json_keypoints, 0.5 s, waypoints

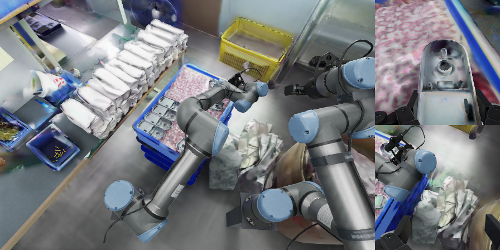R 377 -369 424, 48 0 -88, -2 -100 -1, 87. L 716 -145 21, 49 59 -64, 76 -65 0, 66. Camera -136 39 1046, 49 2 -87, 6 -100 1
{"right": {"points": [319.2, -368.9, 528.7, 378.1, -315.9, 423.9, 376.1, -423.1, 423.3]}, "left": {"points": [656.2, -215.4, 98.0, 748.6, -172.5, 21.2, 682.5, -116.7, 21.5]}}

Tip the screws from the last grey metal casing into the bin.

{"right": {"points": [319.1, -368.9, 528.7, 378.1, -315.8, 423.9, 376.1, -423.1, 423.4]}, "left": {"points": [656.2, -215.3, 92.4, 756.5, -179.2, 15.6, 674.5, -109.9, 16.0]}}
